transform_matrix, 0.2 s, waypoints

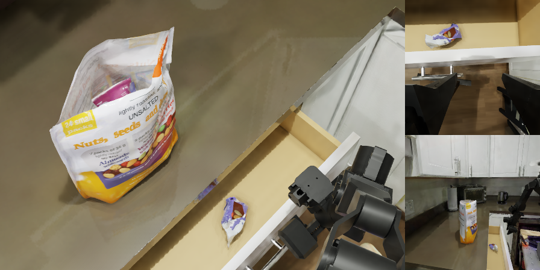R 238 -303 -30, 37 -1 -93, 12 -99 5, 70. Camera 60 66 988, 37 -26 -89, -57 -82 0
matrix: 0.921 0.119 0.370 0.238 0.130 -0.992 -0.005 -0.303 0.366 0.053 -0.929 -0.030; gripper: 0.070

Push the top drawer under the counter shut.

matrix: 0.924 0.117 0.364 0.240 0.129 -0.992 -0.008 -0.302 0.361 0.054 -0.931 -0.067
